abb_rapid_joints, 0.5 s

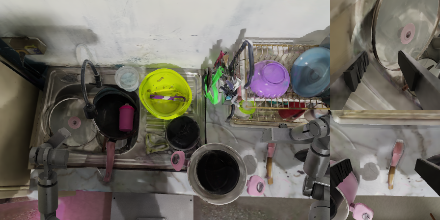R joints 131 -48 -85 -101 37 142 16, 424 -524 294, 3 2 -100, -1 -100 -3, 96. L joints 72 106 -91 -104 35 106 -51, 423 414 154, 31 11 -95, 71 -69 15, 43. Camera 253 -77 1362, 26 1 -96, 2 -100 0
T_ROB_R: MoveAbsJ [130.7,-47.6,-84.8,-100.9,37.2,142.2,15.8], vmax, fine, tool0;
T_ROB_R: g_MoveTo 96.0;
T_ROB_L: MoveAbsJ [71.6,105.7,-90.8,-103.9,35.1,105.7,-51.4], vmax, fine, tool0;
T_ROB_L: g_MoveTo 43.2;

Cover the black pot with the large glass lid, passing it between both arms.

T_ROB_L: MoveAbsJ [75.0,100.9,-91.0,-98.7,28.5,98.5,-56.3], vmax, fine, tool0;
T_ROB_L: g_MoveTo 41.9;
